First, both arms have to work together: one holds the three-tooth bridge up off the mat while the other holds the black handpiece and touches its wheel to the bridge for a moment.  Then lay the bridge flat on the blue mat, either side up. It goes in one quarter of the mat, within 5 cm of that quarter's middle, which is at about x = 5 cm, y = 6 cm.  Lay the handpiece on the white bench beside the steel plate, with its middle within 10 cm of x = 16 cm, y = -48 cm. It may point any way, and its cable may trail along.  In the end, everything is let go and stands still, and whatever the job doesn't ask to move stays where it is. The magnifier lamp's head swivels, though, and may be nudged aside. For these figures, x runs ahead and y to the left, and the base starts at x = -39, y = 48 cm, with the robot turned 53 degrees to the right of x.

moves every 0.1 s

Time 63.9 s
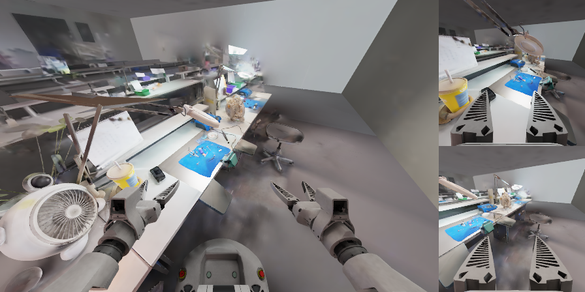C539 R571609325499535594600500501119e552558165 L444610327500535594600499500119e441557163 E500539

B504497505 E498501
B508495511
B513493516
B516491518
B518489519
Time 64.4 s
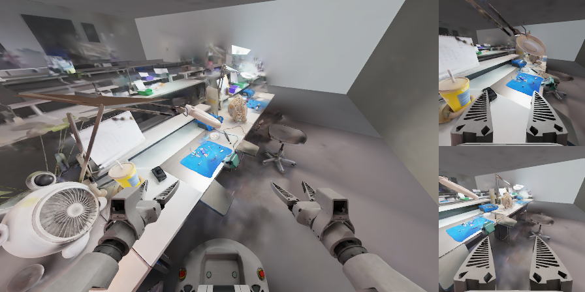C539 R571609326498535594600500502119e553558166 L444610327500535594600499501119e441557163 E500539

B518489520
B518488520
B518488520
B518488520
B519488520
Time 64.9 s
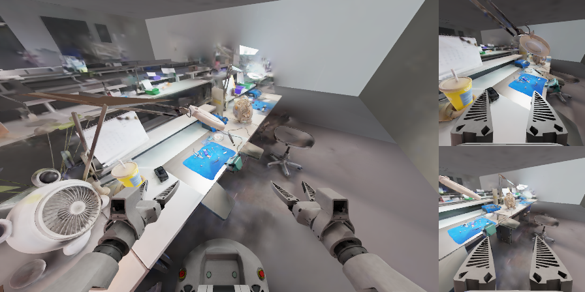C538 R571607325499535594600500501119e551556165 L444608327501535594600499500119e440555164 E500539

B519488520
B519489519
B518489519
B518489519
B518488520
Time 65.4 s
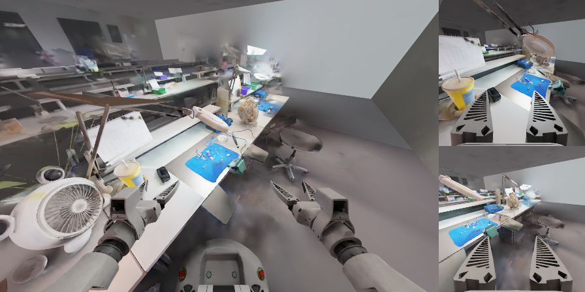C539 R571605320499535594600500501119e552555160 L444606321500535594600499500119e441553158 E500539

B518488520
B518488520
B518488520
B518488520
B518488520
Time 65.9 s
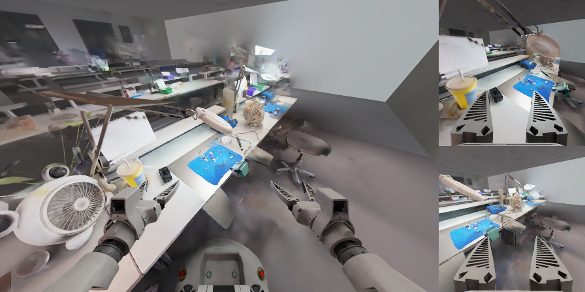C540 R568610325497535593600500503119e551559164 L441611324499535594600499502119e440558161 E500539

B518488519
B519488519
B519489519
B519489520
B518489520
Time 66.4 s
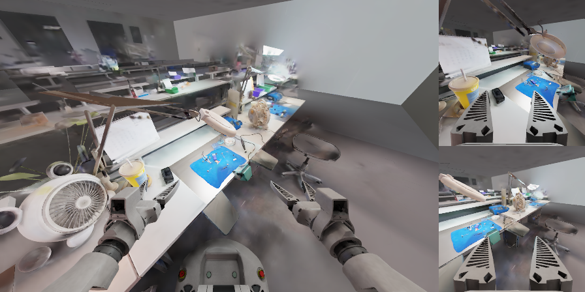C539 R570609325498535594600500502119e553558165 L443610326499535594600499501119e441556162 E500539

B518488520
B518488520
B518488519
B518488519
B518488520
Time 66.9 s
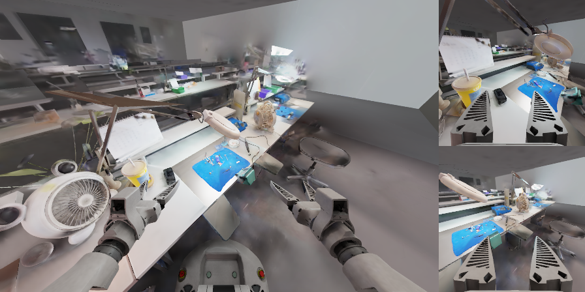C539 R570608327498535594600500502119e552557167 L443609328500535594600499500119e441555165 E500539

B518488520
B518488520
B518488520
B518488520
B518488520
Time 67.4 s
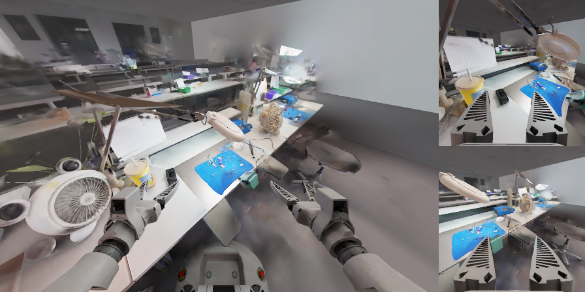C539 R570609325500535594600500500119e550558165 L443610328501535594600499499119e438557164 E500539

B518488519
B518488519
B518488519
B518488520
B518488520
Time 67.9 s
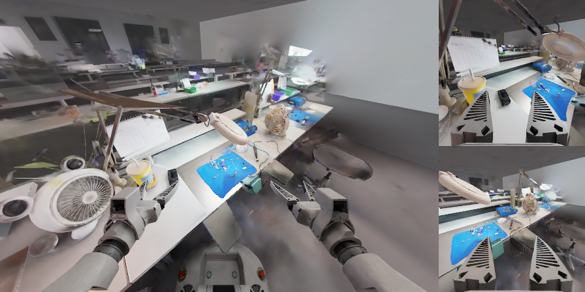C539 R571608325499535594600500501119e553557164 L444609326500535594600499500119e442556163 E500539

B518488520
B518488520
B517488520
B517488520
B517488519
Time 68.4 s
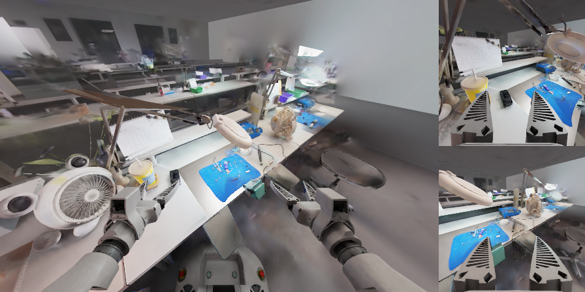C539 R573608326499535594600500501119e554557165 L446609327500535594600499500119e442555164 E500539

B518488519
B514490514
B510493508
B506495504
hold
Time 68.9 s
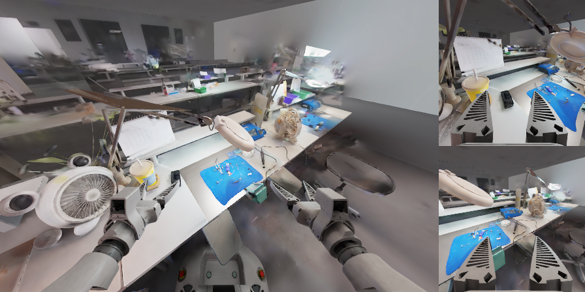C539 R569610324498535594600500502119e551560164 L442611325500535594600499500119e439558162 E500539

hold
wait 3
R500502505 L508502503499503501500
R501504510499501500500 L516505507499506501500
R502507519498502500492 L532507514498512502488
R502508526497502500492 L542511518497516503488
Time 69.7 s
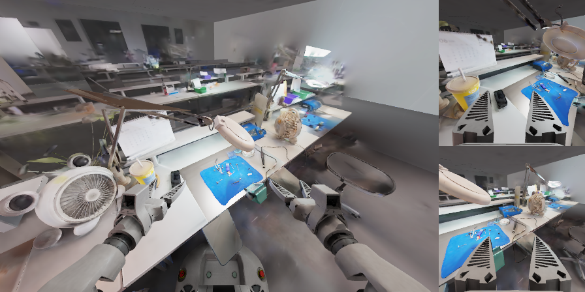C538 R569612331501538592600501498113e549567171 L450613332511538592599500488109e431563171 E500539

R502509536497502500488 L551512523497519504482
R502510542497503500492 L555512527497521505489
R503511547496503500486 L558513528496522505483
R504512548496503500491 L557512528497522505490
R504511550497503500486 L557512529497522505483
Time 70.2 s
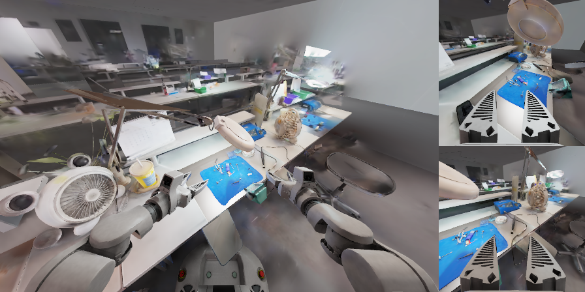C538 R570620350505547588600501493089e549593196 L479621343540547579588504453079e415585199 E500539

R504511549497504500491 L557513529497522505489
R504512549496504500486 L556511530497522505483
R504512549496504500491 L554511530497522505490
R505512549496504500486 L553511531497521504484
R504512548496503500491 L552511532497521504490
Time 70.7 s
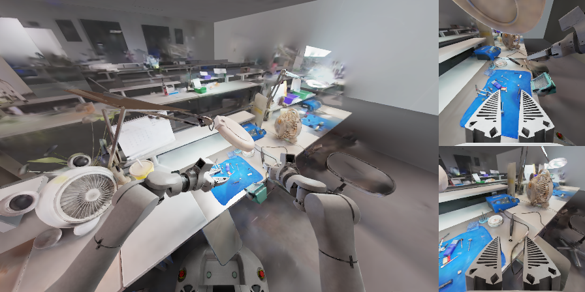C538 R572629372511554583599501487064e547605228 L509630353563556554563503423050e407594243 E500539

R503512546496503501487 L552510533497521505483
R503512544496504501492 L551509534498521505489
R503509538496503500490 L546505533498518504486
R503507532497502500495 L541503531499516503492
R503504522498502500495 L532499524499512501492
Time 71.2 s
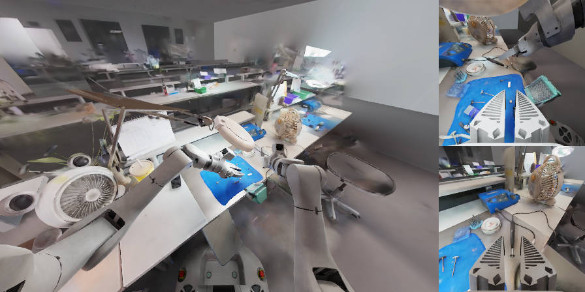C538 R573635389513560579599501483047e545605249 L531638363572564528536501407027e413587281 E500539

R504503515 L522497519500508501500
R503502508 L511497511501504500500
R503500503 L504497505
R503498502
R503498501
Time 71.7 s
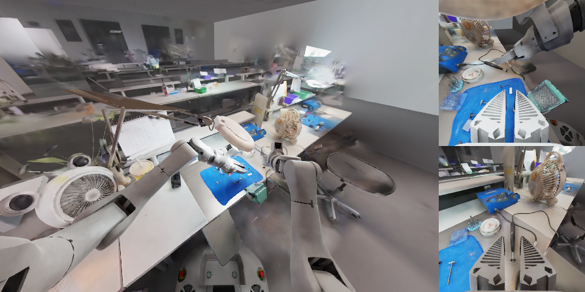C538 R573636393514561578598501482045e544604254 L537637367573564523530501404024e417583289 E500539

R503498501
R503499501
R502499501
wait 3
R502504507 L505505502
R503509514 L510510503
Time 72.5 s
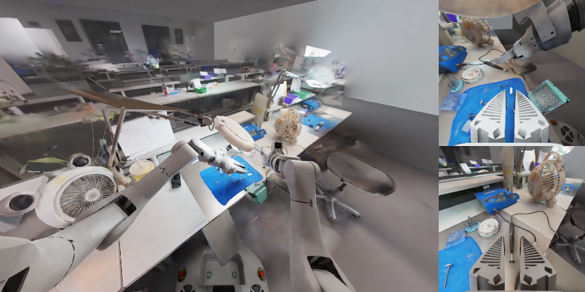C538 R574637394514561578598500482045e545604255 L537639367573564523529501404024e418584289 E500539

R503515526 L518517504
R504519534 L523520507
R504517532 L521518506
R503514527 L517513505
R501511518 L510509504
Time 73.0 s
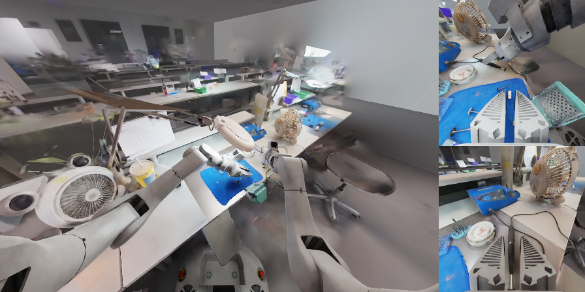C538 R577646407515561578598500481045e546602263 L546648369573564523529501404024e425586291 E500539

R500508512 L506507503
R499508508 L503507503
R499508507 L503507502
R499505504 L502504501
R499501502 L502502501
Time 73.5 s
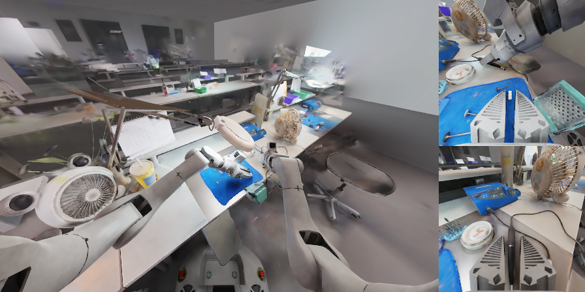C538 R577650410515561578598500481045e547602265 L547650370574564523529501404024e426586291 E500539

hold
R498500501
R498500501
hold
hold
hold
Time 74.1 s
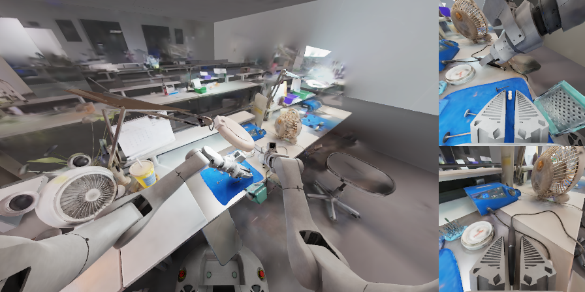C538 R577650410514561578598500482045e547602265 L547650370574564523529501404024e427586291 E500539

hold
hold
hold
R500500500500500500494 L499500500500500501494
R500499500500500500494 L499500500500500501494
R500500500500500500488 L499501500499500500488
